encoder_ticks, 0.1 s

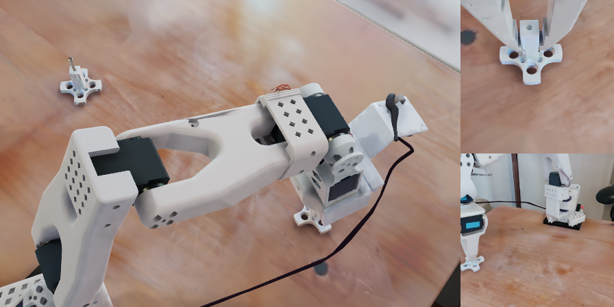R joints 25 25 -7 65 92, 229 -102 26, 10 -5 -99, 43 90 0, 9. Camera 8 -184 553, 35 29 -89, 64 -77 0
2328,2333,1972,2791,3099,9

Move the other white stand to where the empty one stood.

2328,2340,1970,2791,3104,24
